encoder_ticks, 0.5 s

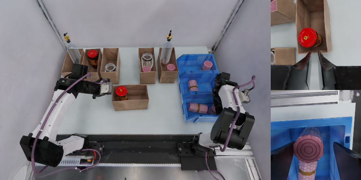R joints -21 80 55 -55 33 70, 213 -453 101, -6 -57 -82, -100 6 2, 79. L joints -12 67 66 -58 47 73, 241 157 235, 20 -79 -58, -95 -1 -31, 12. Camera -170 7 951, 51 2 -86, 1 -100 -2
1814,2961,2671,1424,2427,2849,79,1914,2814,2799,1389,2581,2881,12

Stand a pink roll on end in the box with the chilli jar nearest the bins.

1825,2971,2673,1440,2429,2855,44,1913,2815,2796,1388,2580,2879,11
